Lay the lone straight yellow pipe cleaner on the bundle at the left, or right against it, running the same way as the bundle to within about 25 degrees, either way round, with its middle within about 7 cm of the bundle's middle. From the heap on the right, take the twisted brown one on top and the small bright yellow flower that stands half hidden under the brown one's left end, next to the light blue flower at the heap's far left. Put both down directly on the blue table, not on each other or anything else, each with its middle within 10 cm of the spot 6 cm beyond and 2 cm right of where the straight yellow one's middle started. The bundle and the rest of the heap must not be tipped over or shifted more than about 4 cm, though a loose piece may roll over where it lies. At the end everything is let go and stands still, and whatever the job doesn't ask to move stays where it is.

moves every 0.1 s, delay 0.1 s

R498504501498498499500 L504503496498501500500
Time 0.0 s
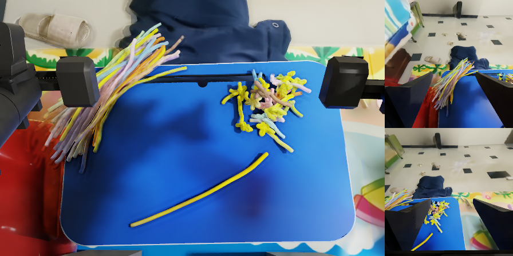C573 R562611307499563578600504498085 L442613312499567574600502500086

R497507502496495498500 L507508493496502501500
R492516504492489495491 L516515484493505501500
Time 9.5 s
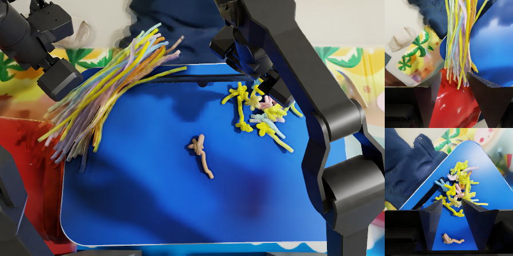C573 R529658321520598506571490430038 L430649323503600500570498429050

hold
hold
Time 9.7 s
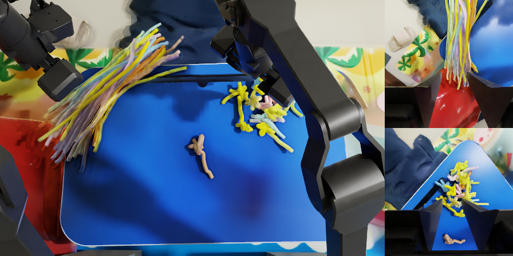C573 R529658321520598506569490429038 L430649323503600500570497429050

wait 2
R501505501
R502509502500501500500
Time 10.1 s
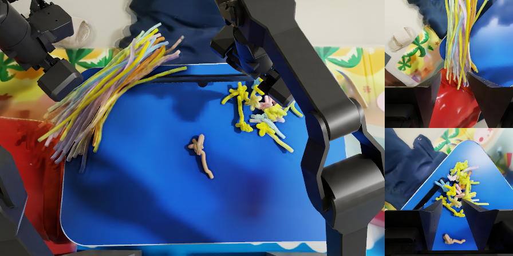C573 R529658321520598506569490429038 L430649323503600500570497429050

R504514503500502500500
R504517504
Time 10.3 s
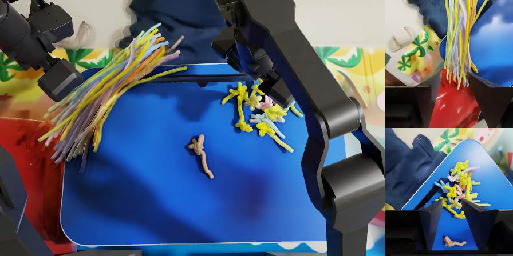C573 R530661322520598506569490428038 L430649323503600500570497429050

R504516503
R504513502
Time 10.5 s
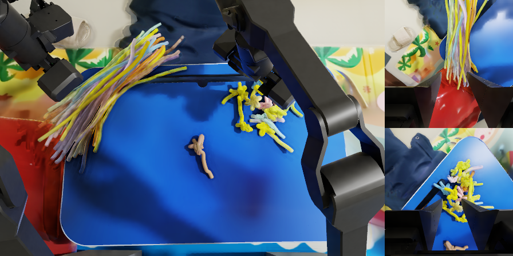C573 R531664322520598506568490427038 L430649323503600500570497429050

R503511501
R502511501
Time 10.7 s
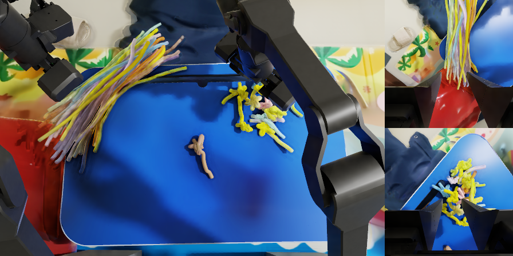C573 R531667322520598506568490427038 L430649323503600500570497429050

R503511501
R502509501
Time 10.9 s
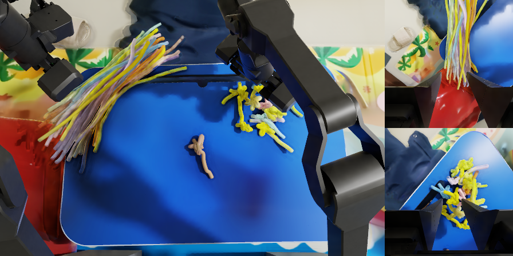C573 R532668322520598506568490427038 L430649323503600500570497429050

R502506501
R500502500
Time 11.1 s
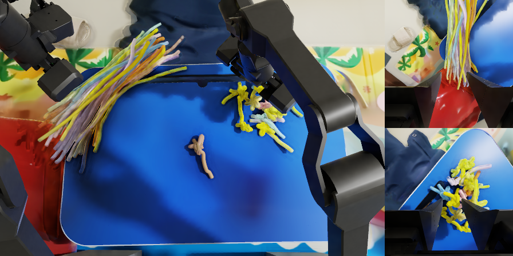C573 R532671323520598506568490427038 L430649323503600500570497429050

hold
hold
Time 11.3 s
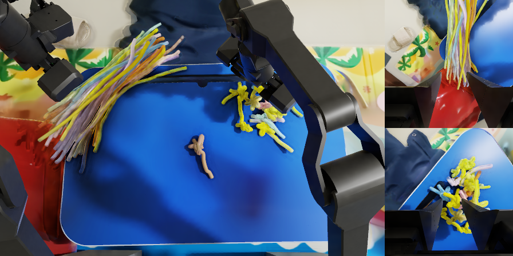C573 R532671323520598506568490427038 L430649323503600500570497429050

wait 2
R500500500500501500480
R500500500500501500480
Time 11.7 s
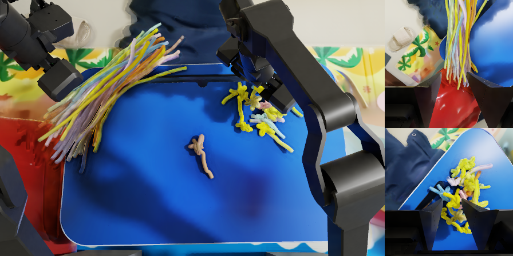C573 R532671323520598506568490427033 L430649323503600500570497429050

R500499501500500500491
R501500500500500500493
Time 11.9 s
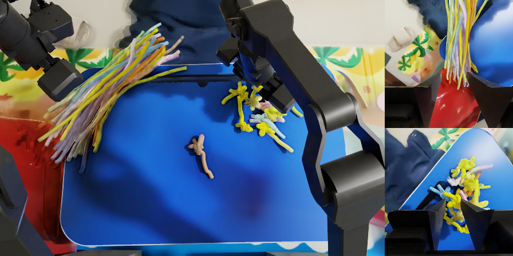C573 R532671323520598506568490427026 L430649323503600500570497429050

R500501500500500500493
R500500500500500500493
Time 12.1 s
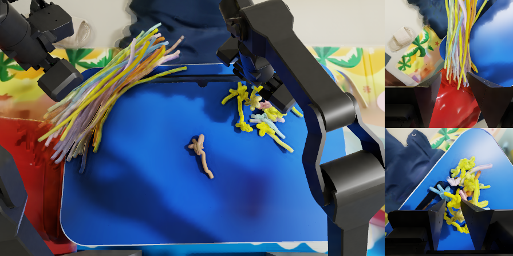C573 R532671323520598506568490427026 L430649323503600500570497429050

R497498501
R494495502
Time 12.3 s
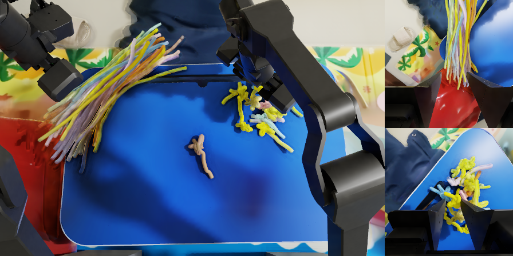C573 R532671323520598506568490427026 L430649323503600500570497429050

R492493502
R493491501
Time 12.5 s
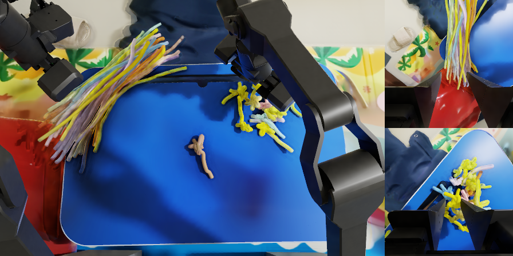C573 R531670324520598506568491427026 L430649323503600500570497429050

R495490500
R496489499
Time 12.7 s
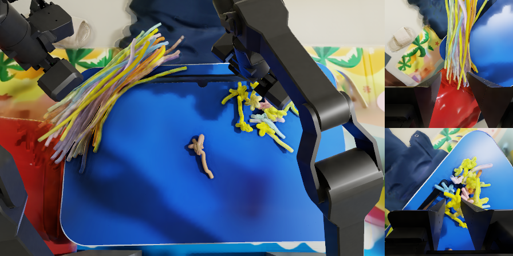C573 R530668324520598506568490427026 L430649323503600500570497429050

R499482499
R500475500
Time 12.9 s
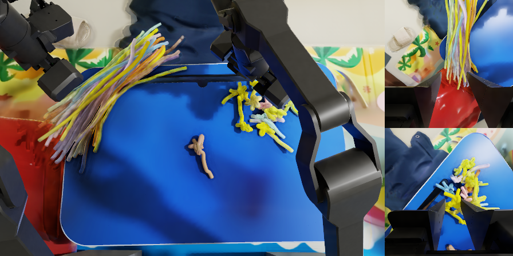C573 R529666324520598506568490427026 L430649323503600500570497429050

R499472494502496500490
R498475484502491500490
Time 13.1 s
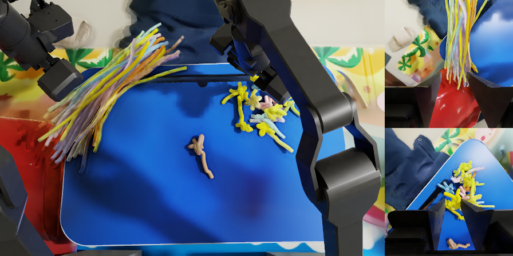C573 R529660323520598506568490427026 L430649323503600500570497429050

R497489470505480500490
R495499460508472501504
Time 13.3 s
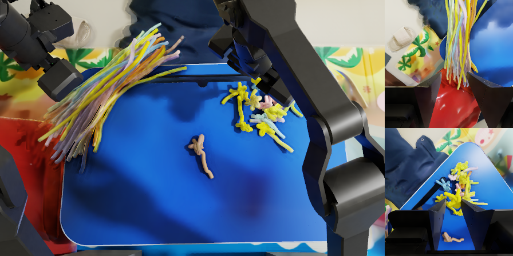C573 R529656319519598510574492433025 L430649323503600500570497429050

R494506453509467500500
R494506453509467501500
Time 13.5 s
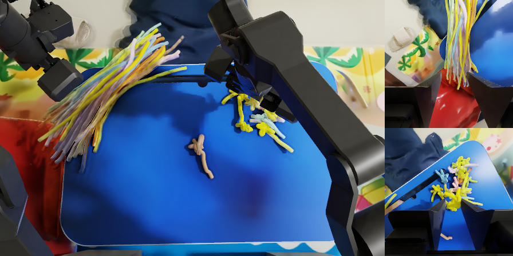C573 R528656310516597519587496450025 L430649323503600500570497429050

R494506452509467501500
R494506452509467501500
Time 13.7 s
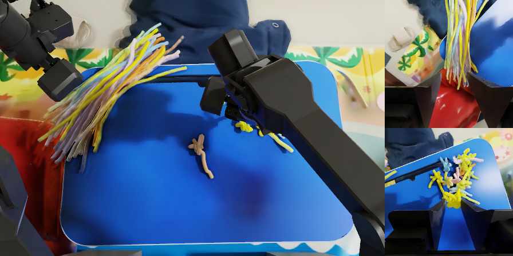C573 R527657301509596527596499471025 L430649323503600500570497429050

R495507457509469500500
R495509464508470500500
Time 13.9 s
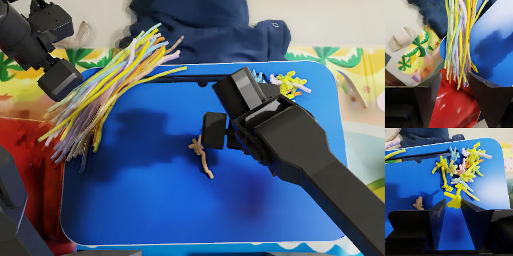C573 R526658293503594533599501489025 L430649323503600500570497429050

R497512473505479500500
R497515479503488501500
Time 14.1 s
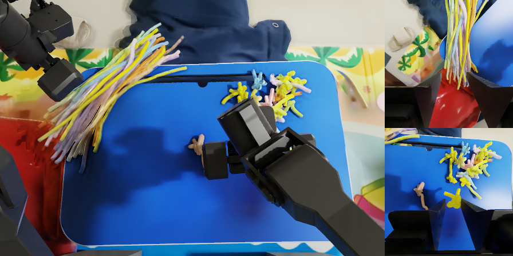C573 R525660285494592539599501514025 L430649323503600500570497429050

R499521488502496501500
R499526494
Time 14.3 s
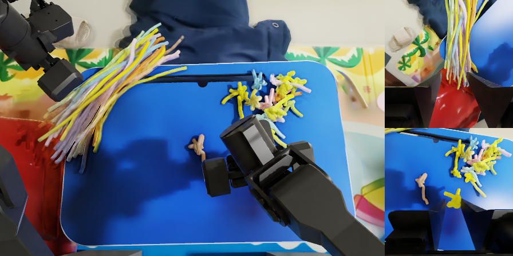C573 R524664281491591539598501521025 L430649323503600500570497429050

R500523498
R500517499
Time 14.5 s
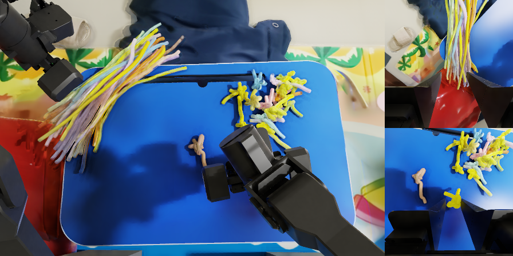C573 R524668280490591540598501521025 L430649323503600500570497429050

R500509500
R501503500
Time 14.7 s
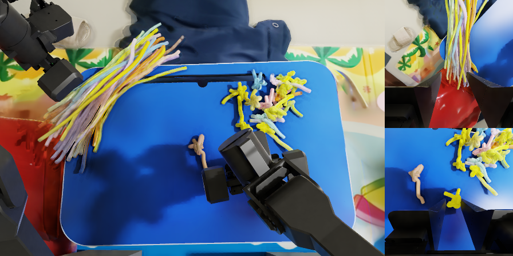C573 R524672280490591540598501521025 L430649323503600500570497429050

hold
hold
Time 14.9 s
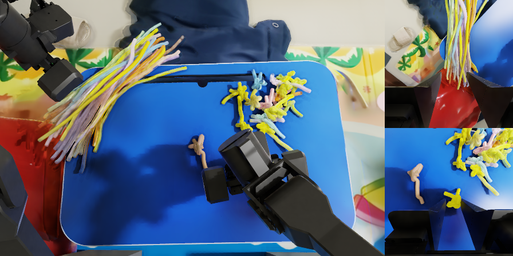C573 R524672280490591540598501521025 L430649323503600500570497429050

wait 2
R500500500500500500519
R500499500500500500519
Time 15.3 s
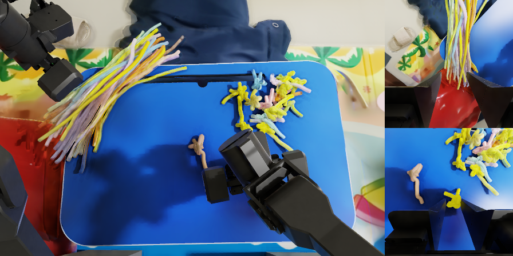C573 R524672280490591540598501521028 L430649323503600500570497429050

R500497501500500500512
R499496501
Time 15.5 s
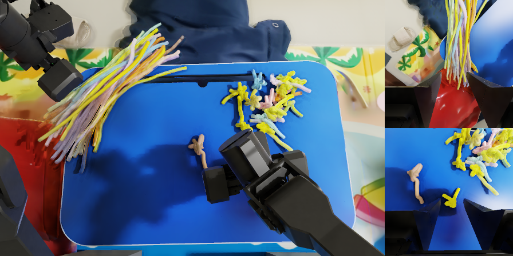C573 R524672280490591540598501521045 L430649323503600500570497429050

R500492499
R500490498
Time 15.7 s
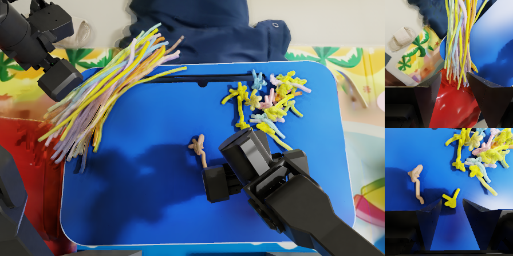C573 R524671280490591540598501521042 L430649323503600500570497429050

R500478495
R501469493
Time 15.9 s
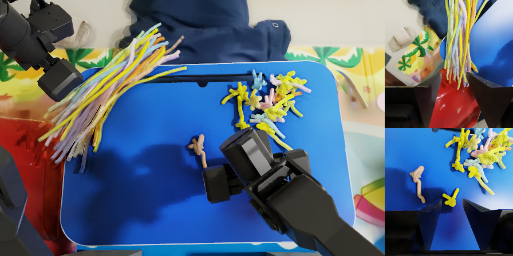C573 R524668280490591540598501521042 L430649323503600500570497429050

R502464492
R502464492
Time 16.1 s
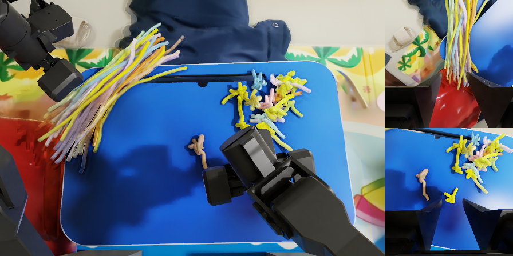C573 R525662278490591540598501521042 L430649323503600500570497429050

R501474494
R500483496
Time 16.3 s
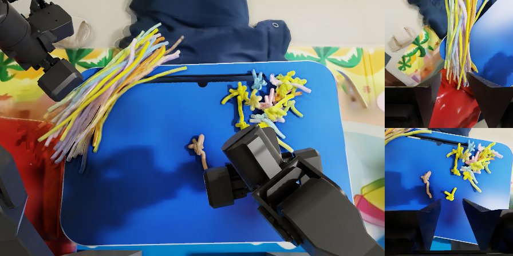C573 R525655277490591540598501521042 L430649323503600500570497429050

R501493498
R500497500
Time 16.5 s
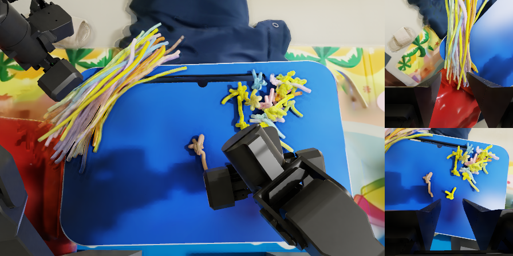C573 R525652276490591540598501521042 L430649323503600500570497429050

hold
hold
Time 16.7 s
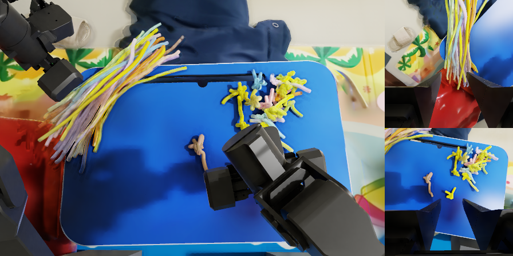C573 R525652276490591540598501521042 L430649323503600500570497429050

hold
hold
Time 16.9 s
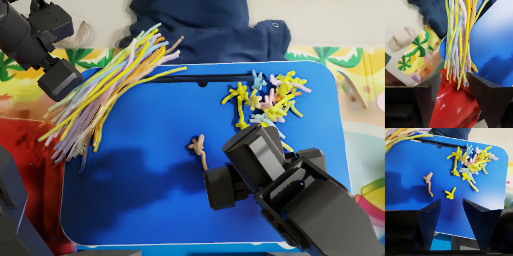C573 R525652276490591540598501521042 L430649323503600500570497429050

hold
hold
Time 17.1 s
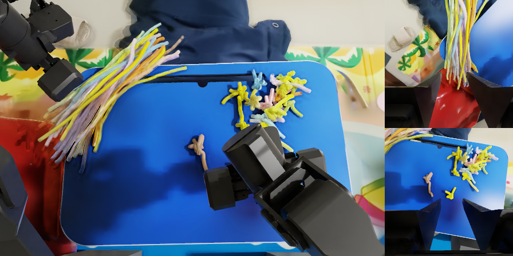C573 R525652276490591540598501521042 L430649323503600500570497429050

hold
hold
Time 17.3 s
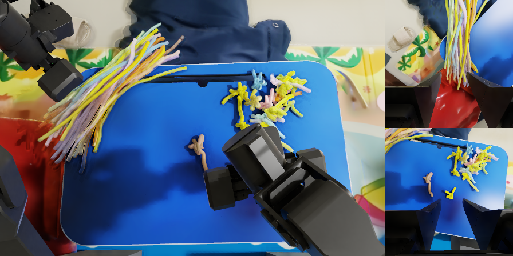C573 R525652276490591540598501521042 L430649323503600500570497429050

hold
hold
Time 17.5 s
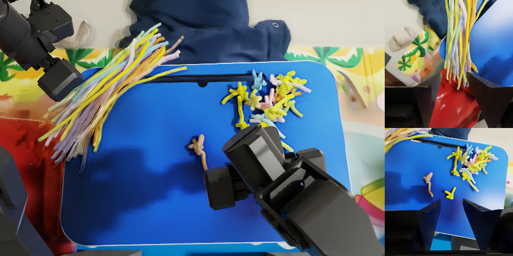C573 R525652276490591540598501521042 L430649323503600500570497429050

hold
hold
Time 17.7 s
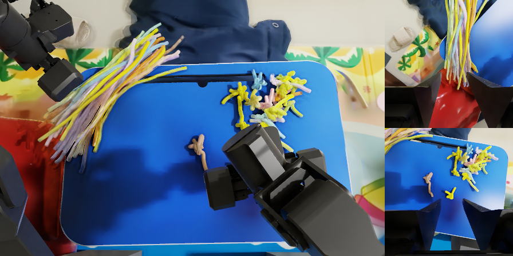C573 R525652276490591540598501521042 L430649323503600500570497429050

done
